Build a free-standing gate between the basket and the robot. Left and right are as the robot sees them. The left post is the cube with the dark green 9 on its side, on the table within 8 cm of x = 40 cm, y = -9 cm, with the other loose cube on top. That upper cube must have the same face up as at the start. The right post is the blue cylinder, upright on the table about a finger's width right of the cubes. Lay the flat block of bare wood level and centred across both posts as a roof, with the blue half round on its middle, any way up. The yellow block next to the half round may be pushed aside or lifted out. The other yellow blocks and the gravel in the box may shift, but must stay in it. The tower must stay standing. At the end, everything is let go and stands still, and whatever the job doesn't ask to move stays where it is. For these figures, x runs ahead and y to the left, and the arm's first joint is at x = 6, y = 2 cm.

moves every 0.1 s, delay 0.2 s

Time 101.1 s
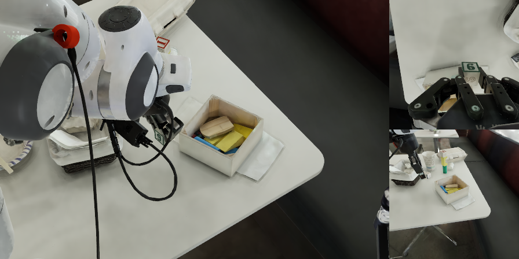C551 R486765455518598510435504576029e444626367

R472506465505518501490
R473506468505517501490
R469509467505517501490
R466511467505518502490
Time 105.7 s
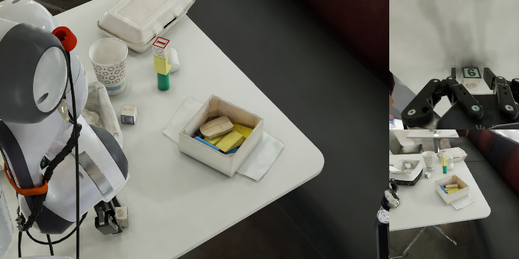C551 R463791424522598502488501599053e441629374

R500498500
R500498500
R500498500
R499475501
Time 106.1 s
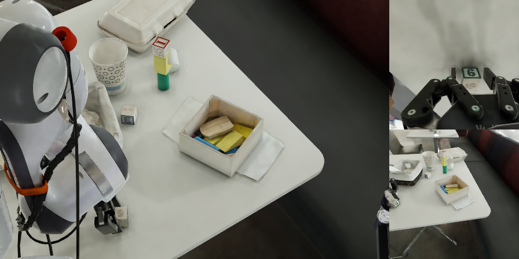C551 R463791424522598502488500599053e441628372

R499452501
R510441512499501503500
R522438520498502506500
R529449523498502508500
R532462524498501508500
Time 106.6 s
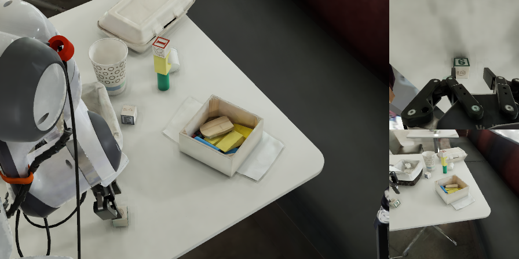C551 R464779430521598503492499600053e442625363

R533473524497501508500
R525486515496500505500
R523488519496500505500
R523489523496501506500
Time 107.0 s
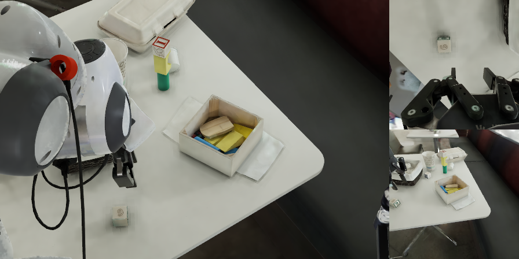C551 R473768438512599503496497600053e444622356

R527488530496501507500
R524492523496500505500
R521494528496501505500
R516495532496502507500
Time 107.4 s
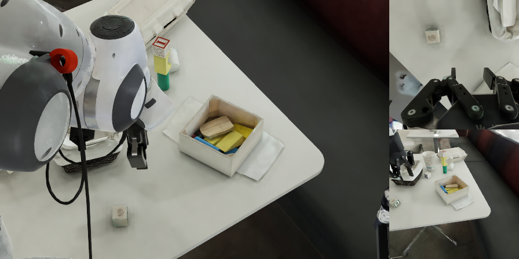C551 R478763446506600503499497600053e444623358

R514494539496502509500
R512497531496500506500
R506501535496500506500
R499504538496501508500
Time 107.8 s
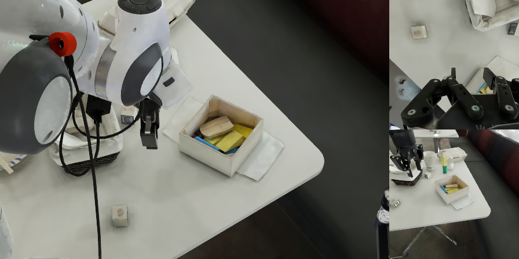C551 R482759455500600503504497600053e444625365

R494504544497502510500
R496505535497501507500
R493507536497500507500
R488509537497501508500
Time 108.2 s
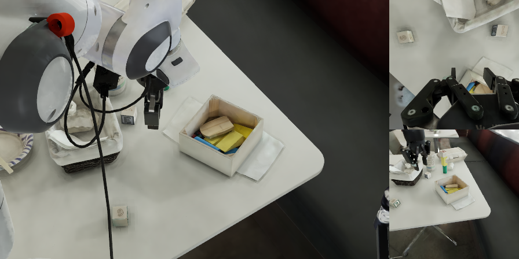C551 R481758466494600502508498600053e443628373

R483509542498501510500
R487509533498500508500
R486512534498500508500
R484515535498501509500
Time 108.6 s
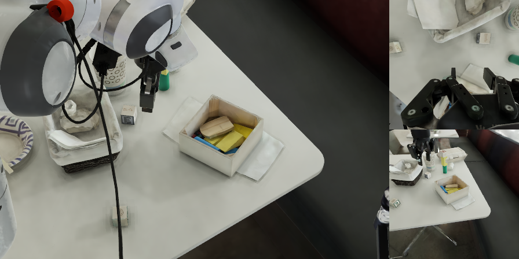C551 R477758477488599503511499599053e442632381

R482516538498502510500
R486515531498501509500
R489522522498500506500
R491526513498500505500
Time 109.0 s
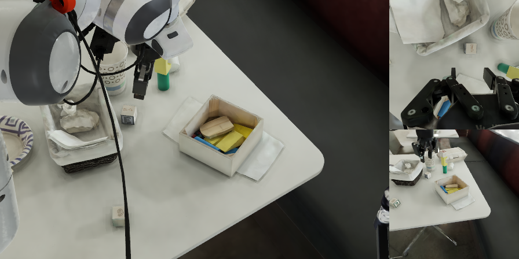C551 R472759486482598503513499599053e442637387

R491528508498499504500
R492526506499499503500
R494523506499499503500
R496519506
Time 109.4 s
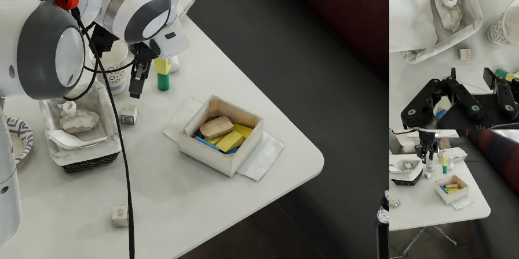C551 R470765489480598502514501599053e442641392

R497518507
R497517507
R497518506
R497518506
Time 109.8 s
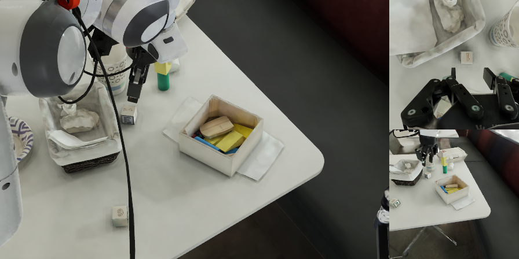C551 R469768489479598501514502599053e442643394

R497515505
R498512505
R498510505
R499508504
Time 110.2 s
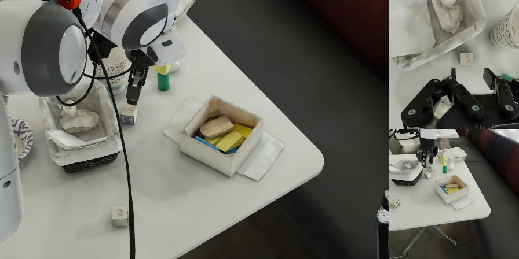C551 R469771490479598500515503599053e442644395

R499508504
R499509504
R499508503
R500506502
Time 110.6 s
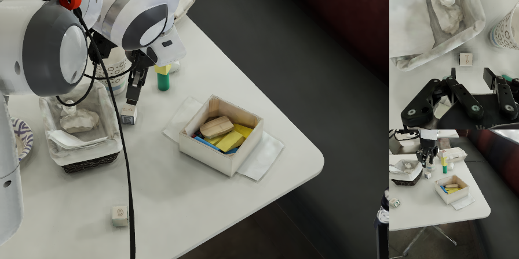C551 R468771490478598501514502599053e442644396

R500503501
hold
hold
hold
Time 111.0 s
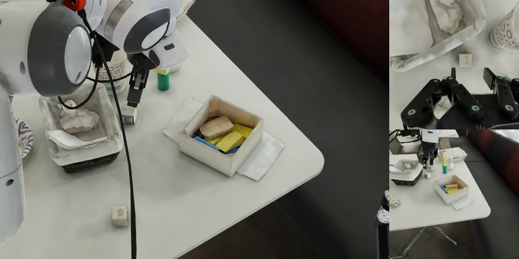C551 R469773491478597501513502599053e443645397

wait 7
R497510498500499500500
R494522498500498500500
R492531498
R493535498
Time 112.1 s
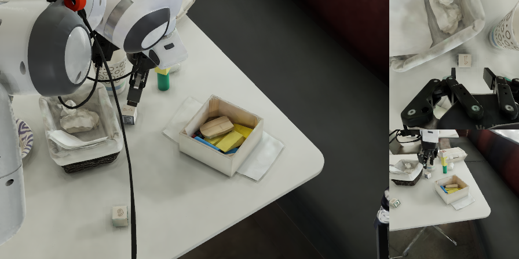C551 R468774491477597501513502599053e443646398

R495533499
R499522500
R500517501
R500514501
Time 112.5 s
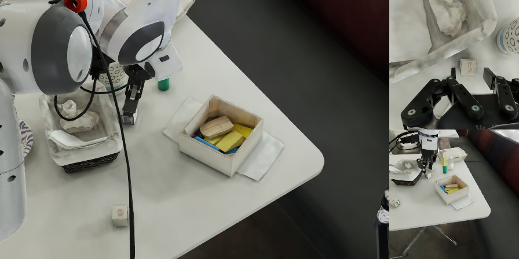C551 R465783490477597500512502599053e442649400

R500513502
R499513502
R499514502
R499514502
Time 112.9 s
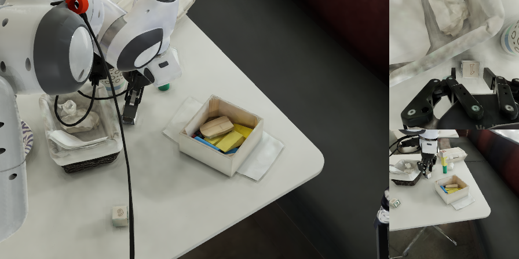C551 R465786490477597501512502599053e442651401

R499514502
R500512502
R501509503
R502506503
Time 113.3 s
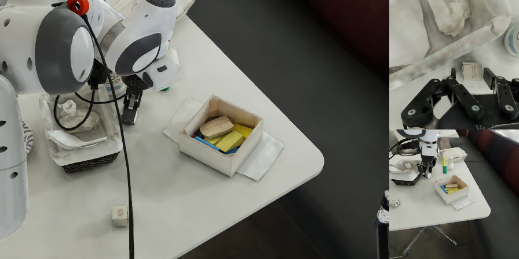C551 R464788490477597501512502599053e442652402

R502504503
R502503503
R501503503
R501503503
R501503503
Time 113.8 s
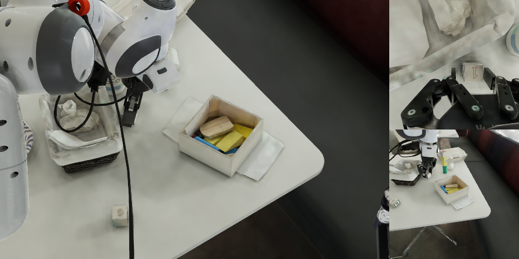C551 R464789490477597501512502599053e442652403

R501502502
hold
hold
hold
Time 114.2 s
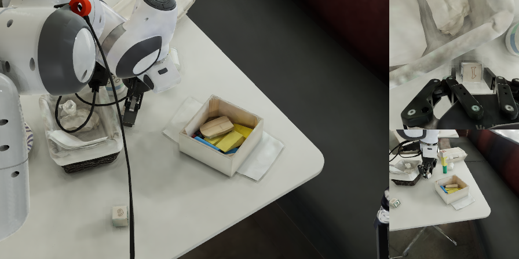C551 R465790491478597501511502599053e443653403

hold
hold
R499500499500500500460
R499500499500500500460
R499500499500500500460
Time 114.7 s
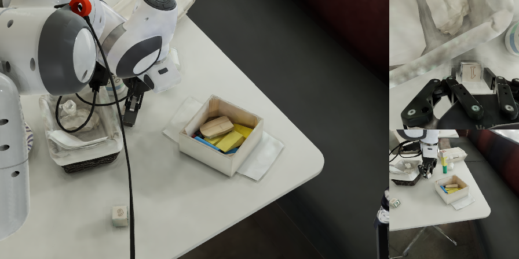C551 R465790491478597501511502599051e443653403

R500500499500500500460
R500500499500500500468
R500500499500500500470
R500500499500500500470
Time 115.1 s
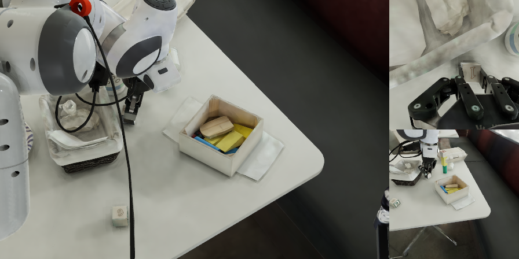C551 R465790491477597501511502599030e443652403

R500500499500500500470
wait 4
R505478499
R509455499
R515437493
R518424484
R518439467498497500490
R516460452497496500490
